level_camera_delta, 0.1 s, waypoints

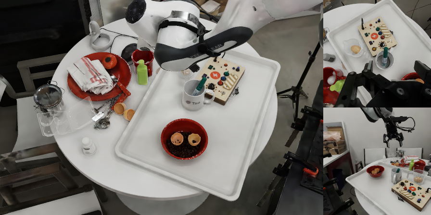R 87 881 797, 47 84 28, 52 0 -86, 83. Camera 1148, 0 82 57, 100 1 0

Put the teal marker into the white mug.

done
